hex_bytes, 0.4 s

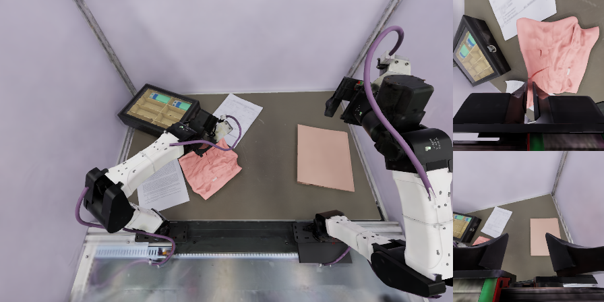R 313 434 389, 12 37 92, 97 14 -18, 85. L -130 686 414, 8 85 52, 58 38 -72, 9. Camera 847, -4 87 49, 100 4 0

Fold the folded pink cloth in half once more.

8008008008008008000008348B77758BD7E782AFFF
